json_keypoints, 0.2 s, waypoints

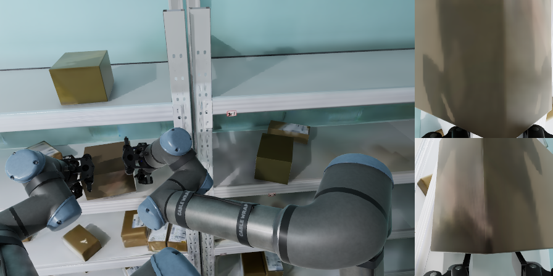R 527 278 94, 44 58 -68, 73 22 65, 48. L 469 447 94, 65 8 -75, -73 -22 -65, 47. Camera -181 -5 696, 83 4 -55, 3 -100 -2
{"right": {"points": [475.2, 207.9, 176.7, 502.8, 270.6, 72.5, 552.2, 285.3, 116.5]}, "left": {"points": [390.5, 437.1, 184.0, 444.5, 439.4, 71.8, 493.1, 454.3, 115.5]}}

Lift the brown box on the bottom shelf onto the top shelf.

{"right": {"points": [454.6, 184.7, 186.3, 481.5, 248.2, 82.5, 530.7, 263.1, 126.3]}, "left": {"points": [367.9, 407.5, 193.2, 422.5, 409.4, 81.3, 470.4, 424.6, 124.7]}}
